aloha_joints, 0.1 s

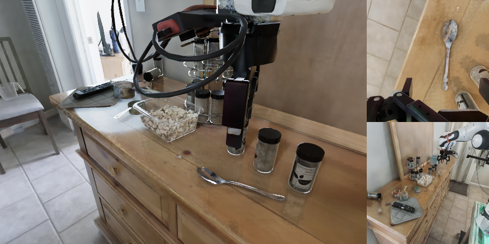R joints -23 27 -17 -86 7 113 24, 552 -414 146, 0 0 -100, 90 43 0, 88. Camera 283 -586 332, 58 66 -48, 75 -66 -2
[-0.396, 0.471, -0.302, -1.509, 0.125, 1.972, 0.424, 1.00]

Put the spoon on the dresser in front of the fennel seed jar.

[-0.394, 0.456, -0.298, -1.528, 0.121, 1.975, 0.430, 1.00]
